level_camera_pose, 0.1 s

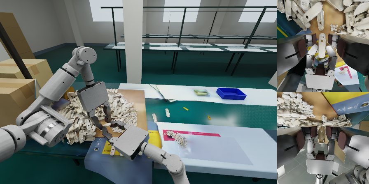R -200 592 482, -77 24 59, -61 0 -79, 26. L -222 592 502, 12 99 -12, 59 2 80, 54. Base. Camera 662, 0 55 83, 100 0 0
R450648371423524559439500421026 L444648376512599488559502580054 B500500500

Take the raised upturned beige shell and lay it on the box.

R450648371423523559439500421025 L444648375512599488559502580025
